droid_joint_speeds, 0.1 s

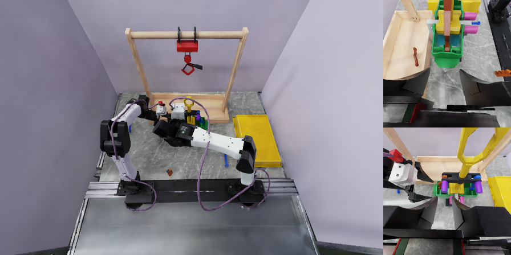R joints 70 108 105 -51 63 50, 274 58 278, 93 -4 -37, -4 -100 2, 40. L joints -6 107 79 -53 66 80, 351 133 156, -1 -91 -41, -100 2 -1, 86. Camera -184 0 968, 53 -1 -85, -1 -100 0

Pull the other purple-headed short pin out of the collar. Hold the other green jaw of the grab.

[0.01, 0.01, 0.01, -0.02, -0.01, 0.02, 0.53, 0.03, 0.01, 0.03, -0.07, 0.01, 0.04, 0.00]
